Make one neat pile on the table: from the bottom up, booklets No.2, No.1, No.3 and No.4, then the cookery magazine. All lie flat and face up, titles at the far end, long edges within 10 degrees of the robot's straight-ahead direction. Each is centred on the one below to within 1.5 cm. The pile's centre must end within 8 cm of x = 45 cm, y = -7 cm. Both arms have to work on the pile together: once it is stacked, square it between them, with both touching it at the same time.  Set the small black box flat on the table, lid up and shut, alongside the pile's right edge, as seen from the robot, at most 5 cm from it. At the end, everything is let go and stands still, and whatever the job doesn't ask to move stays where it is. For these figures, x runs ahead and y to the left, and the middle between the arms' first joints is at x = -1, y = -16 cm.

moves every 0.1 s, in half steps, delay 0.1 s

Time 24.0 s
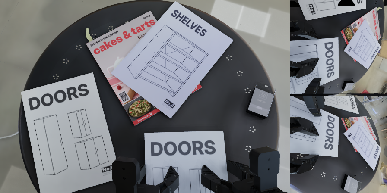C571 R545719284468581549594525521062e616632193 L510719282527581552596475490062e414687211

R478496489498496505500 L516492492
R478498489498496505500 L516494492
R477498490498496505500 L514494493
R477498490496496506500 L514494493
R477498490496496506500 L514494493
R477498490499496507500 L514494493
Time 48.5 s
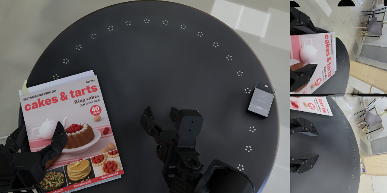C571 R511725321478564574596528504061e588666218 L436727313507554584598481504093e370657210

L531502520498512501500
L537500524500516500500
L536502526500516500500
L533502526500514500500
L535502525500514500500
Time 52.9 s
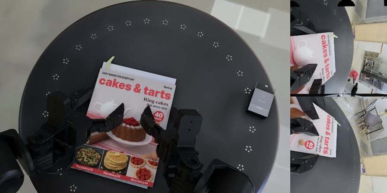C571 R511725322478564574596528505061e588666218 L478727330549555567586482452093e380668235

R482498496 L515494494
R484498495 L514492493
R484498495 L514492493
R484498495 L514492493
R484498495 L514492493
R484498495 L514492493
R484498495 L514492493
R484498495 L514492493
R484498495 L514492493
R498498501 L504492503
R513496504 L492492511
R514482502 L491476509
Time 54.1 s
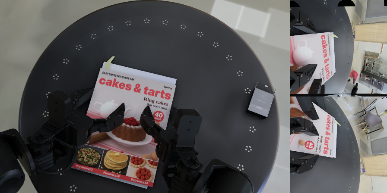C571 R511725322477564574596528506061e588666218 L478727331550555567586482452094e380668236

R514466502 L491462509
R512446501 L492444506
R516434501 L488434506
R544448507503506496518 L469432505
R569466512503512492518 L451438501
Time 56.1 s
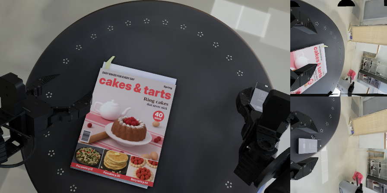C571 R579714329529562573593500463078e603653212 L461703331550555567585481451092e363644236

R504498500
R504498500
R504498500
R504498500
R504498500
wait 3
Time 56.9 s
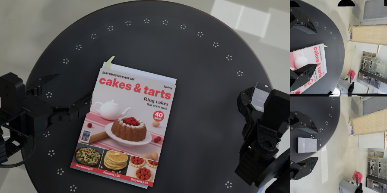C571 R579714329529562573593500463078e603653211 L461703331550555567585481451092e363644236

hold
R500516500
R501532502
R497552499
R495558498
R494550496
R494536496
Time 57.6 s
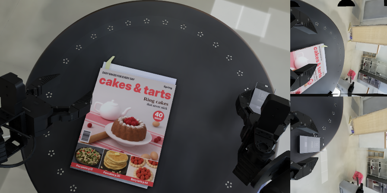C571 R580723329530561573593500462078e601656212 L461703331550555567585481451092e363644236

R495518498498500501467
R496508500498500501467
R494504501501500502474
R496502500501500502490
R496502500500498500492
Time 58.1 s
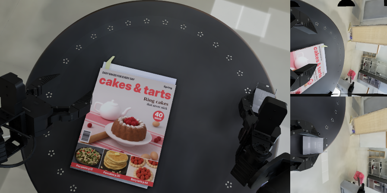C571 R580726329530561573592500462054e600657212 L461703331550555567585481451092e363644236

R496502500498498501492
R496502500498500501492
R497492499
R497482499
R500458500
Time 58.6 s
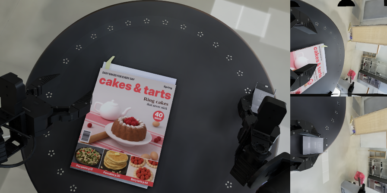C571 R579725328529562572593500462054e600657212 L461703331550555567585481451092e363644236

R505436504
R504450507
R503478505
R504498500
R504498500
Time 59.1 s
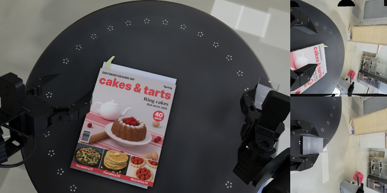C571 R579717329529562573593501462054e602654212 L461703331550555567585481451092e363644236

R504498500
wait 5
R483496497502498499490
R465494493500496500490
R435498488500494500490
R416498485501492502490
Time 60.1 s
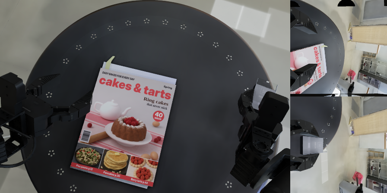C571 R576716328529562573593500463054e602655212 L461703331550555567585481451092e363644236

R396506481499490503490
R392510479498490501490
R385512478500488500490
R385512478501488502490
R384518476499490503490
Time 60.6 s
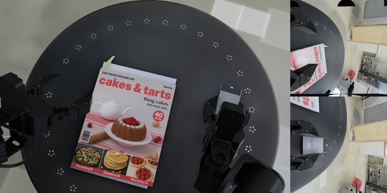C571 R552717324523561575596500470054e595661216 L461703331550555567585481451092e363644236

R387520477498490501490
R407520480498492501490
R432520486500494500490
R467526492
R487536496
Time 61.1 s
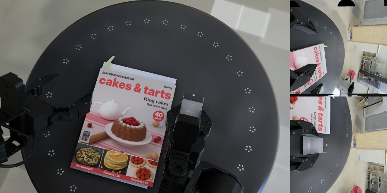C571 R531721319518561577597500477054e585668219 L461703331550555567585481451092e363644236

R499530498
R496522497
R496510497
R496504497
R496502500
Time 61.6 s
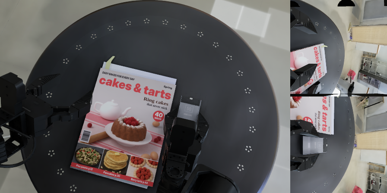C571 R530726319518562577597500477054e583669218 L461703331550555567585481451092e363644236

R496502500
R496502500
hold
hold
R499502498498500501514
R499502498498500501513
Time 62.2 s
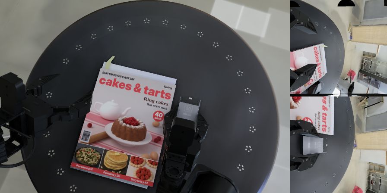C571 R530726319518562577597500477054e583669218 L461703331550555567585481451092e363644236

R500500500500500500511
R500498500500500500505
hold
hold
hold
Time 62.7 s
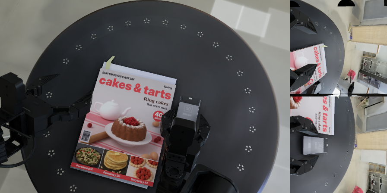C571 R530726319518562576597500477066e583669219 L461703331550555567585481451092e363644236

hold
R500486500
R500474500
R504448503
R506430504
R512426489503500501524
R521432471503500501524
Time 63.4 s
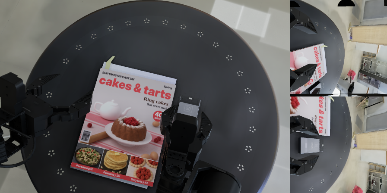C571 R530716318518562576597500477068e586667219 L461703331550555567585481451092e363644236

R532454461502500499519
R535468467502500499508
R523488479
R508496494e503502487
Re496506493
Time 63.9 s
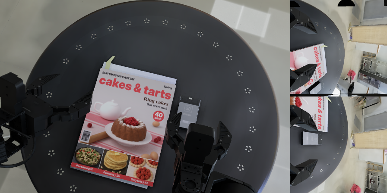C571 R535707311518562577597500477090e593663215 L461703331550555567585481451092e363644236

hold
hold
hold
hold
hold
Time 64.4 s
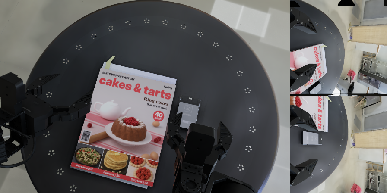C571 R535707311518562577597500477090e593663214 L461703331550555567585481451092e363644236

hold
hold
hold
hold
hold
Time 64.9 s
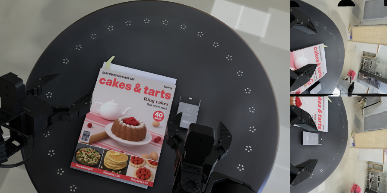C571 R535707311518562577597500477090e593663214 L461703331550555567585481451092e363644236

hold
hold
hold
hold
hold
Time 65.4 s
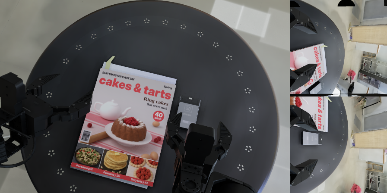C571 R535707311518562577597500477090e593663214 L461703331550555567585481451092e363644236

done
